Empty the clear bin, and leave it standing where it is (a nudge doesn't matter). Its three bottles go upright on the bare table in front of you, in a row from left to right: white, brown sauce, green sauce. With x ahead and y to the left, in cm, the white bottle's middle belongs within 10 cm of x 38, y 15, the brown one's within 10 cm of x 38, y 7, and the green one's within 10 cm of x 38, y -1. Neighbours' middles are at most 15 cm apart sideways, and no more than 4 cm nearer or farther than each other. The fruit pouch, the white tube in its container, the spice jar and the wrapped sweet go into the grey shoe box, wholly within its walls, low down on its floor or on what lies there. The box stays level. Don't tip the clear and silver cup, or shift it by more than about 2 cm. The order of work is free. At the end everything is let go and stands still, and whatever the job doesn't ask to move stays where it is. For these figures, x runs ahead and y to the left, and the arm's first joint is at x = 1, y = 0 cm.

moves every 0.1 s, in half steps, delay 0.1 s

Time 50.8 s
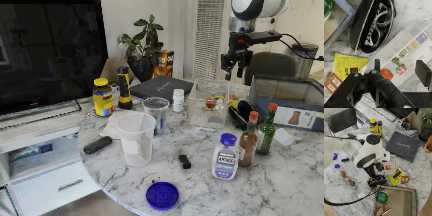C527 R571570452502600504409503458056e615439361

R426570660494566500500
R433564625494552502500
R440558596494540502500
R451548558494524502500
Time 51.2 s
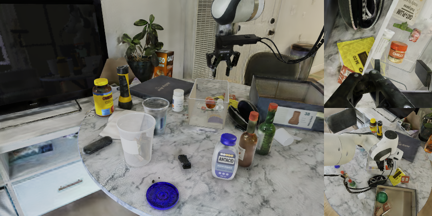C527 R565575473503600503401503488056e608454374

R461538531494514502500
R468530512494508502500
R474526503494504502500
R479524497494504502500
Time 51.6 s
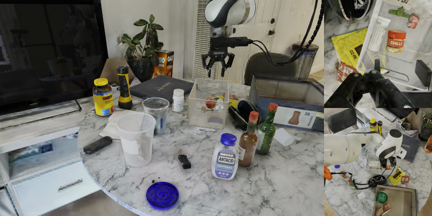C527 R562578480503600504400503495056e605462379

R480524495492502502500
R482524496
R487518499
R494510502
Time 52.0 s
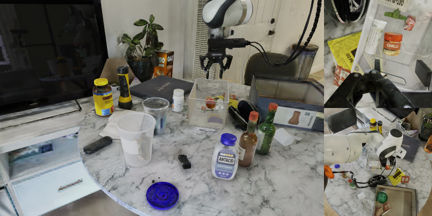C527 R560580479503600501400503496056e604464379

hold
R502496501
R504492499
R501494498
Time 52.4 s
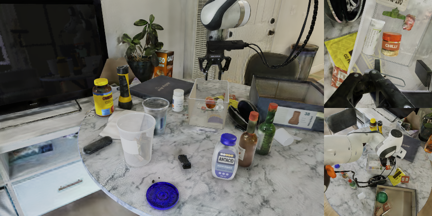C527 R559581479503600500400503496056e603466380

R501496496
R503498495
R503498495
R503498495
R503498495
